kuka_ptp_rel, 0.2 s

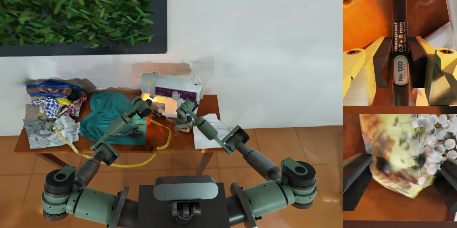R joints 151 -102 -113 -65 9 114 34, 481 -82 19, 21 -15 -97, 13 -98 18, 54. L joints 38 94 -56 -72 -28 87 -106, 598 113 23, 30 -24 -92, 72 -57 38, 15. Camera -100 42 1231, 49 -3 -87, -4 -100 1

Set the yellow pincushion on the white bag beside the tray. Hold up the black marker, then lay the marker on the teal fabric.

R: PTP_REL {A1 0.02, A2 -0.25, A3 -0.09, A4 -0.24, A5 -0.01, A6 0.29, A7 0.27}
R: GRIP(34.6)
L: PTP_REL {A1 -0.10, A2 -0.22, A3 -0.21, A4 -0.83, A5 -0.18, A6 0.75, A7 -0.23}
L: GRIP(0.0)
